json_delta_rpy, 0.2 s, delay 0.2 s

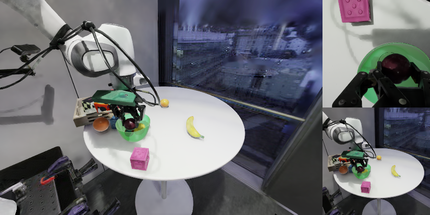R 452 -22 89, 0 1 -100, -55 83 0, 54. Camera 259 -417 400, 60 64 -48, 73 -69 -1

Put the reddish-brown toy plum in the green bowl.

{"arm": {"position": {"x": 0.3, "y": 0.3, "z": -6.0}, "grip": 0.16}}
